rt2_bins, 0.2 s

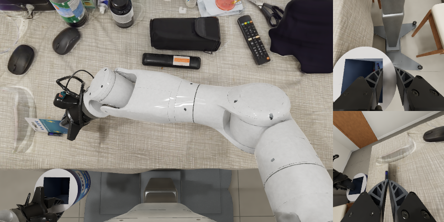R 246 275 67, -20 71 -68, 93 -8 -36, 1. L 0 305 -25, 7 -35 -94, -100 1 -8, 27. Camera 153 0 849, 16 -2 -99, 0 -100 2

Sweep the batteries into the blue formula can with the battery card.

0 112 130 127 128 134 137 255 129 133 128 128 128 128 255
